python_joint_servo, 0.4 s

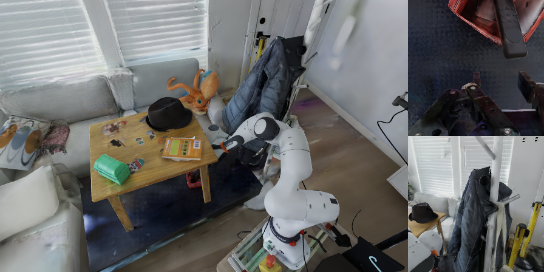R joints -42 71 34 -92 -53 146 102, 628 -83 160, 2 10 -99, 99 13 4, 50. Camera -38 477 1400, 53 -41 -74, -62 -79 0
arm.servo_j([-0.734, 1.241, 0.592, -1.603, -0.922, 2.543, 1.780])
arm.gripper.move(0.050)

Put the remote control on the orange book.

arm.servo_j([-0.703, 1.324, 0.614, -1.489, -0.845, 2.506, 1.722])
